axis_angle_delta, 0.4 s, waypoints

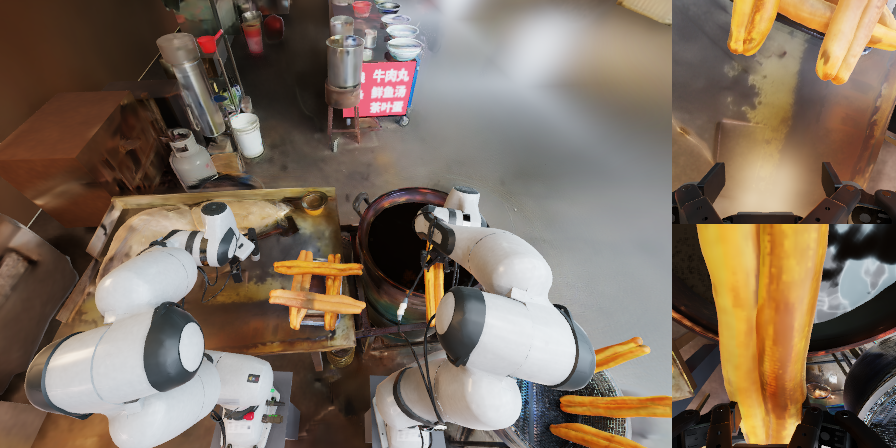R 386 -378 246, -24 4 -97, -10 -99 -1, 52. L 376 346 225, -2 6 -100, -94 -35 0, 90. Camera -120 -38 1156, 62 2 -78, 4 -100 0

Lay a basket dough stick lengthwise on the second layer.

right position: 1.3 9.7 -0.5; rotation: -0.07 0.99 0.11 6.2; gripper: 5.3
left position: 1.9 9.8 0.4; rotation: -0.26 -0.12 0.96 7.5
